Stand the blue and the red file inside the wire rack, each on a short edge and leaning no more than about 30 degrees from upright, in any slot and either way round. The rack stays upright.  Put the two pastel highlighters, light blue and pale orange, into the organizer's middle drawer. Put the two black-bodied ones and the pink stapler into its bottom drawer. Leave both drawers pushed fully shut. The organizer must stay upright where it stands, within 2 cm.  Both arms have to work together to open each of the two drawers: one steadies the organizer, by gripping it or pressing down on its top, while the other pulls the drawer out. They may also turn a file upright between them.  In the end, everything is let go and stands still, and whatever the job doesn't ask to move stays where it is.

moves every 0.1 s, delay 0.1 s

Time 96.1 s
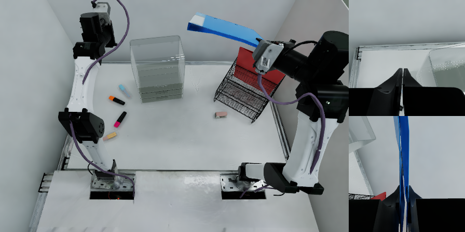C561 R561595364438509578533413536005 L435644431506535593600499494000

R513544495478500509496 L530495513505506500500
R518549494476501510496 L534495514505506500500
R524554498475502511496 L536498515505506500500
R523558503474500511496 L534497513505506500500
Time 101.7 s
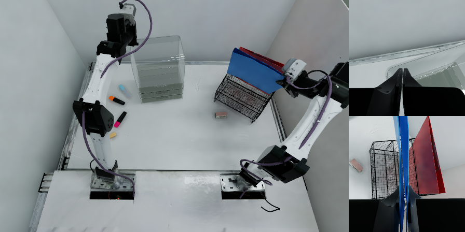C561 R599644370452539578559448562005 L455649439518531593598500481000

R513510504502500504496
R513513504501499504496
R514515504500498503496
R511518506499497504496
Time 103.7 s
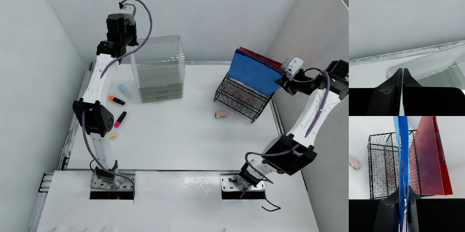C561 R603654378451544575560455566005 L455649439518531593598500481000

R506511505497501499496
R505511506
R505511506
R504509505
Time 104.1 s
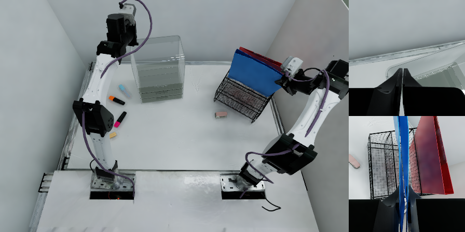C561 R604655379451545575560456566005 L455649439518531593598500481000

R503506503
R501504501
R500502500
R499502500
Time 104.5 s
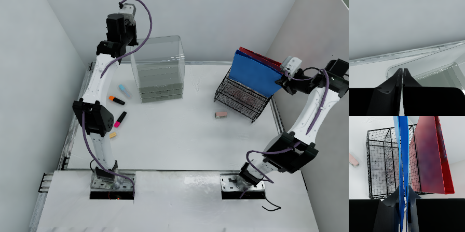C561 R605656380452546575560456566005 L455648439518531593598500481000

R499502499
R499502499
hold
hold
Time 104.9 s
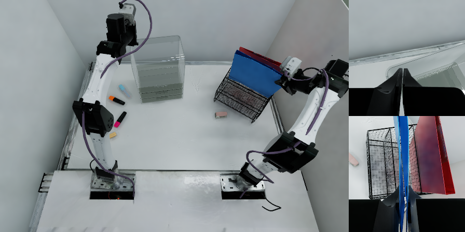C561 R605657380452547574560456567005 L455648439518531593598500481000

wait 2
R500507505498500501496
R500514512495500501496
R502521517493501502496
R505525519492501502496
R507519514494502501496
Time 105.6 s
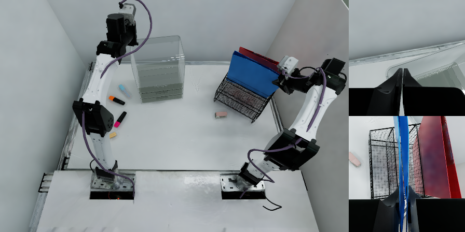C561 R604662383450549571560461570005 L455648439518531593598500481000

R508515511496502500496
R506511509497501500496
R505511509497501501496
R505511508497501501496
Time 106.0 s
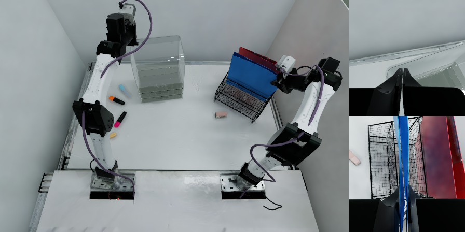C561 R606666386450552569561465571005 L455648439518531593598500481000

R505509507
R504507506498501500496
R503506506
R503508506498500501496
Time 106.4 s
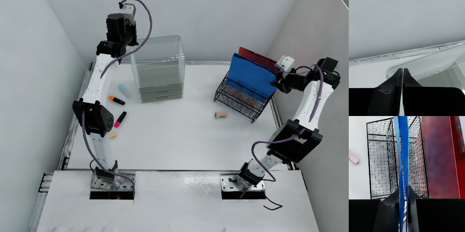C561 R607669387450553568562467571005 L455648439518531593598500481000

R503508506
R503505504
R502501503
R501499502
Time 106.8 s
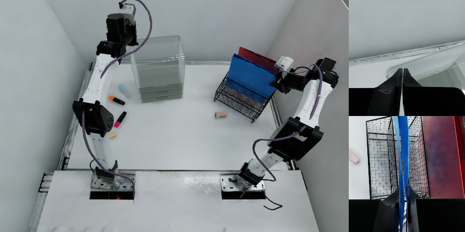C561 R607671388449553567562468572005 L455648439518531593598500481000

R501499502
R501499502
R501499502
R501499502
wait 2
R500498501
R500498500
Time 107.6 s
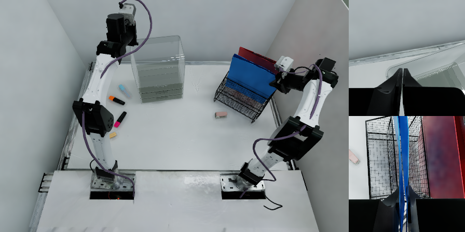C561 R608671389449554567562468572005 L455648439518531593598500481000

R500498500
R501498500
R500498500
R500498500
R500498500
R500498500
R500498500
R500498500
R500498500
R500498500
R500498500
R500498500
R500498500
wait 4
R498501497501500499514 L501509500
R497502495502500499510 L501519501
R495503493503500498522 L500524501
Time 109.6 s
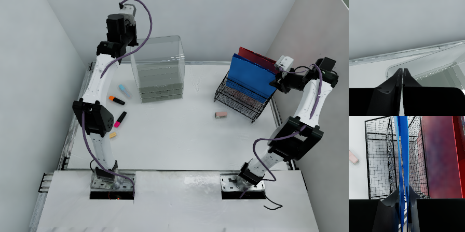C561 R608670389450553568562466571016 L455652439518533593598500481000

R492507489502500498513 L500518503
R492511488501500499524 L501506504505500499500
R492513489500500499515 L501506503504500499500
R494514491499500500526 L501508503
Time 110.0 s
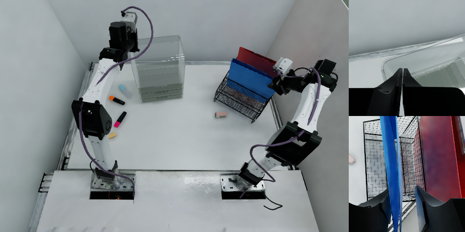C561 R606669387452551571560460569041 L455657439518532593598500481000

R495514493498500501517 L500510503
R496508493498500501524 L500511502
R495504492498501501513 L500513502
R493493488498501501509 L500514501
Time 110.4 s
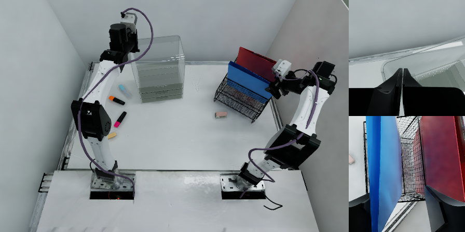C561 R606669386452550572560459569069 L455657439518528594598500481000

R490483485499501500500 L501514501
R488474482499500500500 L501514501497500501500
R487468480499500500500 L501515501497500501500
R486467478499500500500 L500515501497500501500
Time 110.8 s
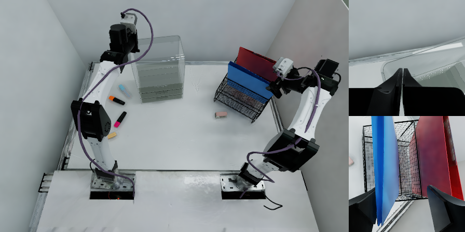C561 R604660384454548574558454567070 L455657439518528594598500481000

R485469477499501500500 L500515500496500501500
R480474477498500498500 L500515500496500501500
R476478478497500497500 L500515500496500501500
R466492482495500494500 L500514500496500501500
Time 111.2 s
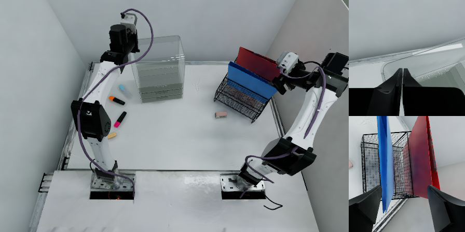C561 R599646380455546577555447564070 L455657440518527595598500481000

R461505486493502492500 L500514500496500501500
R468514489492503493500 L500514499495500501500
R473524496492505493491 L500514499495500501500
R479531503492507492491 L500514499496500501500
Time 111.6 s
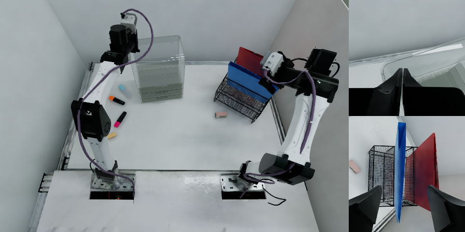C561 R583641375454548574546442567068 L455657440518527595598500481000

R475538508491507491493 L500513499496500501500
R484531508493507493500 L500513499496500501500
R487528509496508493495 L500513499496500501500
R487529511497509493495 L500513499496500501500
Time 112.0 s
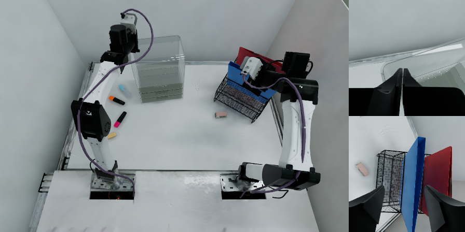C561 R572648376456554571542442570060 L455657440518526595598500481000

R477534511497507493500 L500513499496500501500
R483529510498506494500 L500513499496500501500
R487530512499508494495 L500513499496500501500
R487531513500508493495 L500513499496500501500
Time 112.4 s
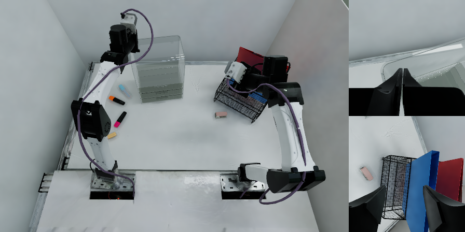C561 R563654378457557570538441571056 L455657440518526595598500481000

R478535513500507493500 L500513499496500501500
R483529511500506494500 L500513499496500501500
R486530512501508494494 L500513499496500501500
R486532513502508493494 L500513499496500501500
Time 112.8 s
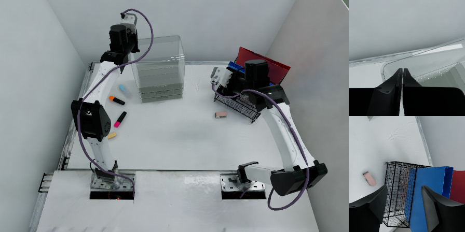C561 R553660379459558570535439571051 L455657440518526595598500481000

R478540513501507492500 L500513499496500501500
R484535511500507493500 L500513499496500501500
R485535513502508492495 L500513499496500501500
R485537514503509491495 L500513499496500501500
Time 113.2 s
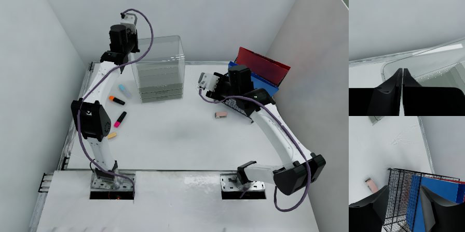C561 R544668380461559571532437571046 L455657440518526595598500481000

R478543512504508490500 L500513499496500501500
R485538511503507491500 L500513499496500501500
R487537511504508491495 L500513499496500501500
R486535511507509490495 L500513499496500501500
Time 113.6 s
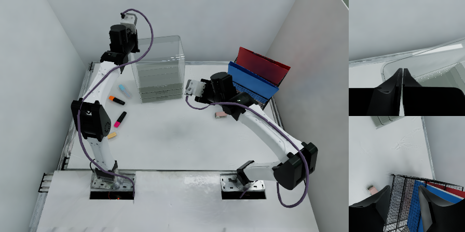C561 R535677381465560572527433569041 L455657440518526595598500481000

R479538510508508489500 L500513499496500501500
R485537509506507490500 L500513499496500501500
R487536510507508490494 L500513499496500501500
R487533510510509490494 L500513499496500501500
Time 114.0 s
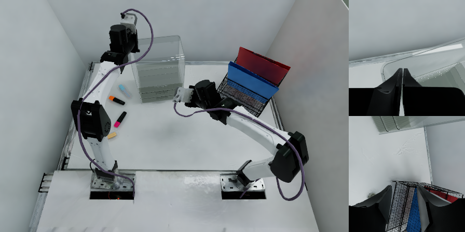C561 R526685382469559575522428566036 L455657440518526595598500481000

R479536509512508489500 L500513499496500501500
R485534506509507489500 L500513499496500501500
R488534508510508489500 L500513499496500501500
R489529509513508489500 L500513499496500501500
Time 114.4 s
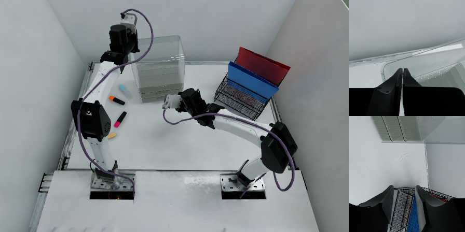C561 R517693382473555579517422560032 L455657440518526595598500481000

R482532509515507488500 L500513499496500501500
R488532506511506488500 L500513499496500501500
R489532507511507488500 L500513499496500501500
R490528508513507490500 L500513499496500501500
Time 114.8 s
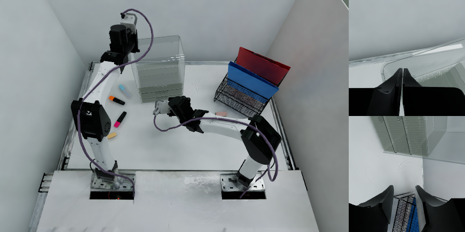C561 R507701384477550584511416553032 L455657440518526595598500481000

R484530508515507490500 L500513499496500501500
R488525506513506491500 L500513499496500501500
R488523507513506492500 L500513499496500501500
R486518510514506494500 L500513499496500501500
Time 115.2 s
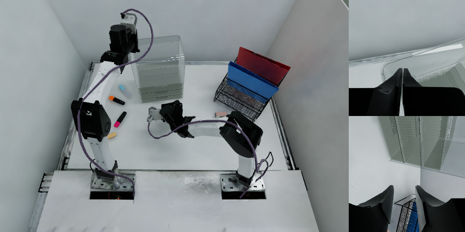C561 R500712384481545587504411546032 L455657440518526595598500481000

R480521512515506495500 L500513499496500501500
R486519509513505495500 L500513499496500501500
R488522509512505494500 L500513499496500501500
R490521510512505495500 L500513499496500501500
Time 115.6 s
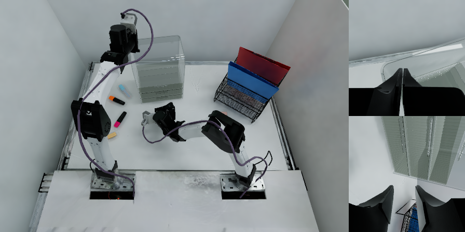C561 R492720386481538591501408538032 L455657440518526595598500481000

R486522513513506496500 L500513499496500501500
R489524514511505496500 L500513499496500501500
R495520515509505496500 L500513499496500501500
R499512516508505497500 L500513499496500501500
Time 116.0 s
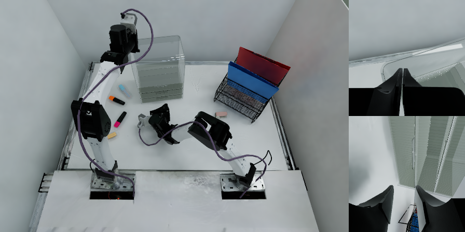C561 R485728390481531593498405531032 L455657440518526595598500481000

R504504514507506498500 L500513499496500501500
R508502515505506497500 L500513499496500501500
R512503514504506496500 L500513499496500501500
R514505515503506496500 L500513499496500501500
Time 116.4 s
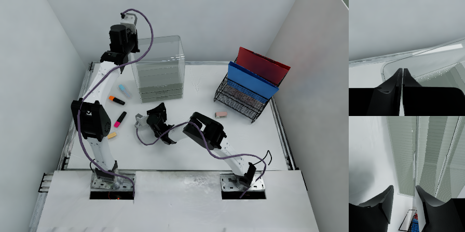C561 R481727393480526594500404527032 L455657440518526595598500481000

R515508515502506496500 L500513499496500501500
R514510514501506496500 L500513499496500501500
R512510513501505496500 L500513499496500501500
R511510512500504496500 L500513499496500501500
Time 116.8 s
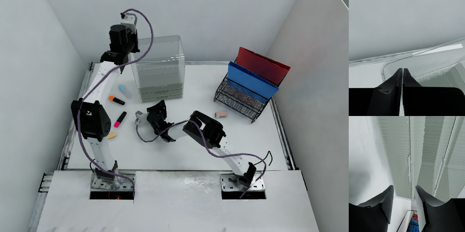C561 R481727397481524595501403525032 L455657440518526595598500481000

R512511509500504495500 L500513499496500501500
R513512506500504495500 L500513499496500501500
R513513504499504494500 L500513499496500501500
R514514503499504494500 L500513499496500501500
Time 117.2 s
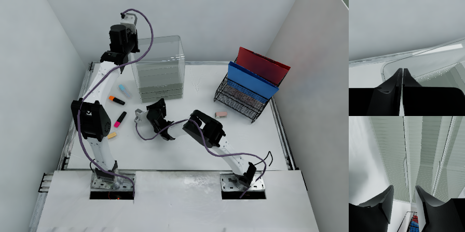C561 R481726399481524595501403524032 L455657440518526595598500481000

R514513503499504495500 L500513499496500501500
R514513503499504495500 L500513499496500501500
R513512503499504495500 L500513499496500501500
R511509501500504496500 L500513499496500501500
R508505499500503497500 L500513499496500501500
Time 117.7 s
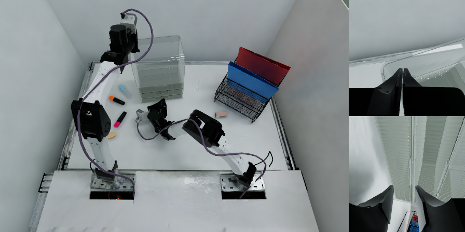C561 R483729400483525595499403525032 L455657440518526595598500481000

R505502498 L500513499496500501500
R503500498 L500513499496500501500
R502501498 L500513499496500501500
R501501498 L500513499496500501500
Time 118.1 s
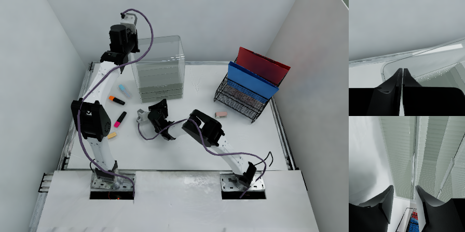C561 R484729400486525596498403525032 L455657440518526595598500481000

L500513499496500501500
L500513499496500501500
L500513499496500501500
L500513499496500501500
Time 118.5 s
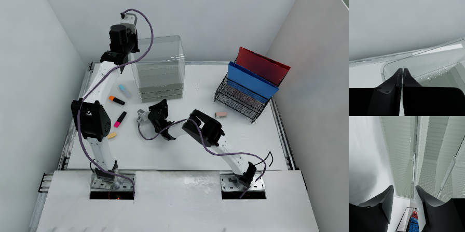C561 R485730400486525596498403525032 L455657440518526595598500481000

L500513499496500501500
L500513499496500501500
L500513499496500501500
L500513499496500501500
L500513499496500501500
L500513499496500501500
L500513499496500501500
L500513499496500501500
L500513499496500501500
R498497505 L500513499496500501500
R498497509 L500513499496500501500
R497496511 L500513499496500501500
R495495512 L500513499496500501500
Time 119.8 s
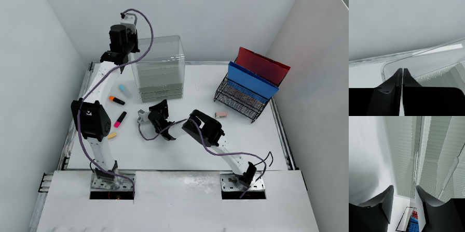C561 R485730400487526596497403526032 L455657440518526595598500481000

R493493514 L500513499496500501500
R491493514 L500513499496500501500
R491495514 L500513499496500501500
R492498513 L500513499496500501500
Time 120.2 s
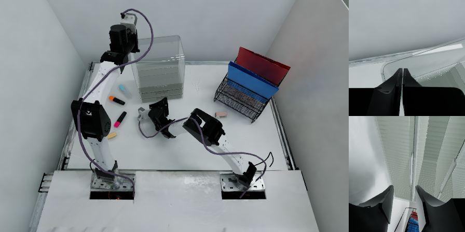C561 R485728403487525596498403525032 L455657440518526595598500481000

R493501510 L500513499496500501500
R494504507 L500513499496500501500
R494505505 L500513499496500501500
R494505504 L500513499496500501500
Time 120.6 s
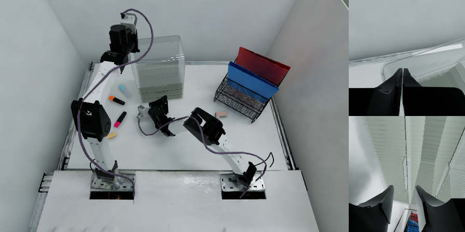C561 R485727404487525596498403525032 L455657440518526595598500481000

R494504504 L500513499496500501500
R494504504 L500513499496500501500
R495503504 L500513499496500501500
R497502503 L500513499496500501500
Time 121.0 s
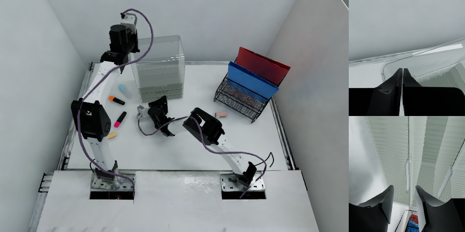C561 R484729405486525596498403525032 L455657440518526595598500481000

R499499502 L500513499496500501500
R499498501 L500513499496500501500
L500513499496500501500
L500513499496500501500
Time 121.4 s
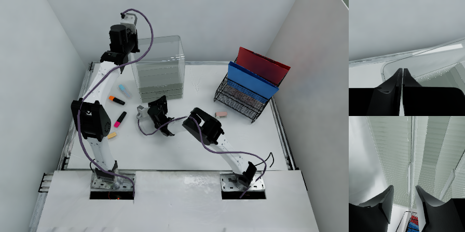C561 R483729405485525596498403525032 L455657440518526595598500481000

L500513499496500501500
R500497501500501500468 L500513499496500501500
R500495502500501500468 L500513499496500501500
R500494503500501500480 L500513499496500501500
R501497502 L500513499496500501500
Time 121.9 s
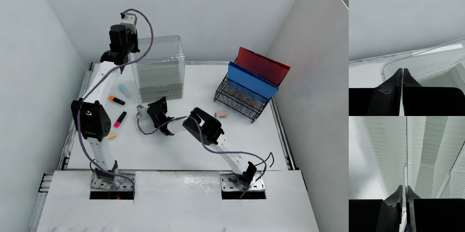C561 R483728406486525596497403525004 L455657440518526595598500481000

R500497502 L500513499496500501500
R500497502 L500513499496500501500
R501497500 L500513499496500501500
R501497497 L500513499496500501500
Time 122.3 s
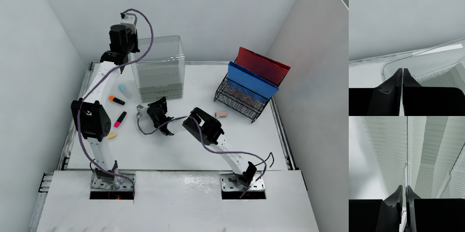C561 R483728406486525596497403525004 L455657440518526595598500481000

R502497489 L500513499496500501500
R503498482 L500513499496500501500
R506498469 L500513499496500501500
R510499458 L500513499496500501500
R511499449 L500513499496500501500
R511499446 L500513499496500501500
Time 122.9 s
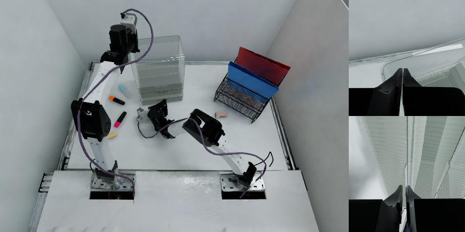C561 R484728398486525596497403525004 L455657440518526595598500481000

R511500445 L500513499496500501500
R511500448 L500513499496500501500
R509500458 L500513499496500501500
R508499464 L500513499496500501500
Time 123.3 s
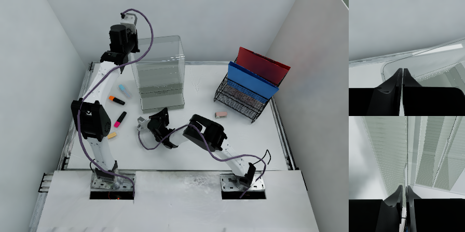C561 R486728385487525596497403524004 L455657440518526595598500481000

R507499468 L500513499496500501500
R507500469 L500513499496500501500
R507500471 L500513499496500501500
R506499474 L500513499496500501500
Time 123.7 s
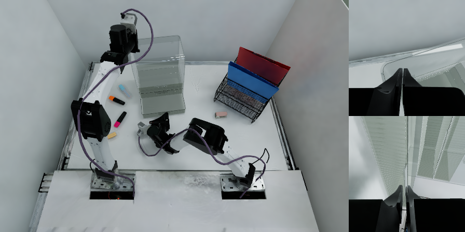C561 R487728379487524596497403524004 L455657440518526595598500481000

R506499477 L500513499496500501500
R505500479 L500513499496500501500
R505500479 L500513499496500501500
R505499479 L500513499496500501500
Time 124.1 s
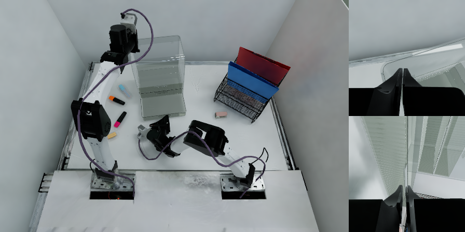C561 R488728375488524596497403524004 L455657440518526595598500481000

R505499479 L500513499496500501500
R505499482 L500513499496500501500
R504499486 L500513499496500501500
R503499488 L500513499496500501500
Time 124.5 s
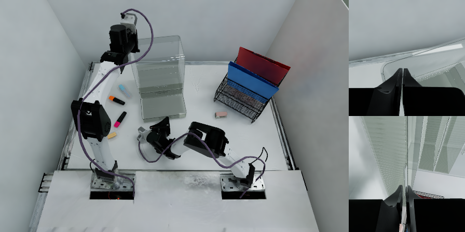C561 R488728373488524596497403524004 L455657440518526595598500481000

R503499489 L500513499496500501500
R503499489 L500513499496500501500
R503499489 L500513499496500501500
R503499490 L500513499496500501500
R502499495 L500513499496500501500
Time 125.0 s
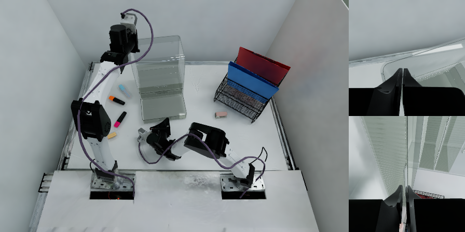C561 R488728370487525596497403524004 L455657440518526595598500481000

R502499499 L500513499496500501500
L500513499496500501500
R501499502 L500513499496500501500
R501499502 L500513499496500501500
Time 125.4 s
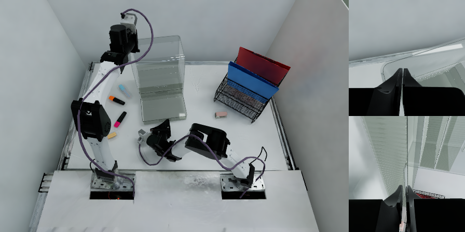C561 R489728369487525596497403525004 L455657440518526595598500481000

R501499502 L500513499496500501500
R501499502 L500513499496500501500
R501499502 L500513499496500501500
R501499502 L500513499496500501500
L500513499496500501500
L500513499496500501500
R500499500500500501526 L500513499496500501500
R500499499500500501526 L500513499496500501500
R500499496500500500523 L500513499496500501500
R500498494 L500513499496500501500
R500496488 L500513499496500501500
